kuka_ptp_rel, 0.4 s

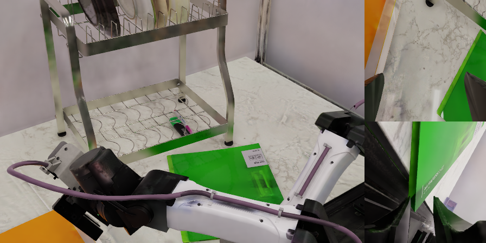R joints 97 142 97 -89 47 47, 63 -12 25, 77 -36 -52, 51 -12 85, 23. L joints 33 28 27 -32 35 -15, 216 319 170, 89 -11 -44, 15 -84 53, 84. Camera -481 626 826, 69 -48 -54, -57 -82 0

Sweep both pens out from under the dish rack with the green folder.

R: PTP_REL {A1 -1.68, A2 0.25, A3 0.15, A4 -0.22, A5 -0.53, A6 0.56}
R: GRIP(24.3)
